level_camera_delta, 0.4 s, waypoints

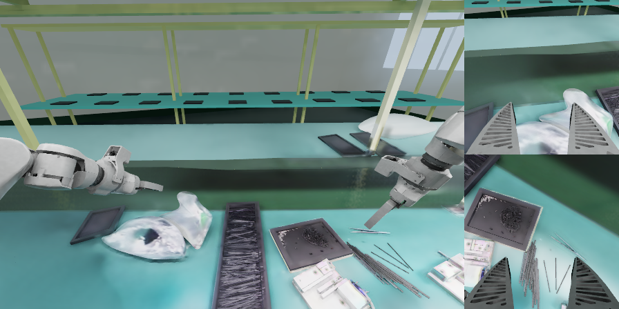R 489 479 468, -12 97 19, 84 0 54, 119. L -324 420 562, 9 69 71, 99 0 -12, 109. Base. Camera 643, 0 45 89, 100 1 0

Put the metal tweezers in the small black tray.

R505506499498497498454 L499500500500500500499
